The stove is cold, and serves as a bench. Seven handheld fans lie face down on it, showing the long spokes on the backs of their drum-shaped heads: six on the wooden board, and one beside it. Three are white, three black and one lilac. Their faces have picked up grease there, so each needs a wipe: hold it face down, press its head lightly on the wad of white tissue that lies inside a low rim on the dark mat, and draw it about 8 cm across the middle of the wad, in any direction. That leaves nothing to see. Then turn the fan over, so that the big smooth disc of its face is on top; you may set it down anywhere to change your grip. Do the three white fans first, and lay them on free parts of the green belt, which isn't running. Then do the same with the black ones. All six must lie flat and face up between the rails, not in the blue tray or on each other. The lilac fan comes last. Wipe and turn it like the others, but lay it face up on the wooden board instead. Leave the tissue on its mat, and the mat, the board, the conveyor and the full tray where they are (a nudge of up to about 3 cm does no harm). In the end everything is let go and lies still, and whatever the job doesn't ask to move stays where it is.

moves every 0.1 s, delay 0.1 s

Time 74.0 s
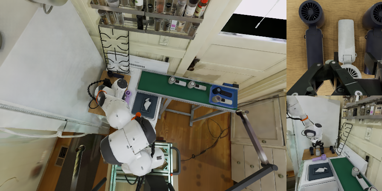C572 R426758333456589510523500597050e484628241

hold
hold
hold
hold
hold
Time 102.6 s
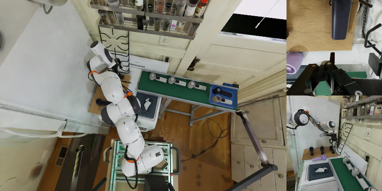C572 R444753386533594494526497597061e467668280

R473509496498502506495
R475507495497502506500
R476506495497502506500
R478504494498502505500
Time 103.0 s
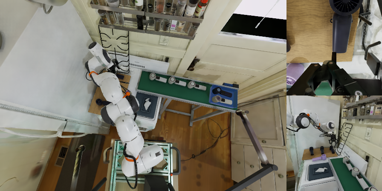C572 R440756387531595494526497597056e465673281

R480503493498502505500
R482502492497502505500
R482502493497502505500
R483502494498502505500
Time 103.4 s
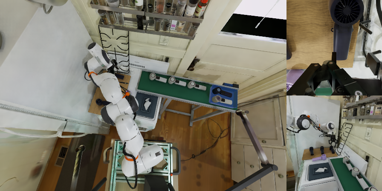C572 R436758387529596495526497596056e464675282

R484502493497502504500
R486500492497502504500
R487499492497501503500
R489497491497501503500
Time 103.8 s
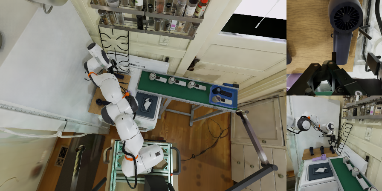C572 R434760388528596495527497596056e463677282

R491496490497502503500
R492496490497502503500
R492496490497502503500
R493496491497501503500
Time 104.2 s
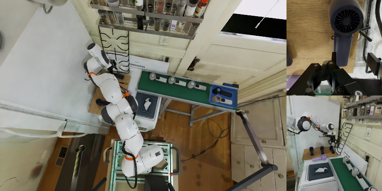C572 R433760387527596494527498596056e463678282

R496496493
R499496496
R501497497
R502497498
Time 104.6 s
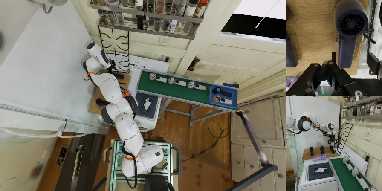C572 R431760386525597493528500596056e463678282

R502498498
R502499498
R502500498
R502501498
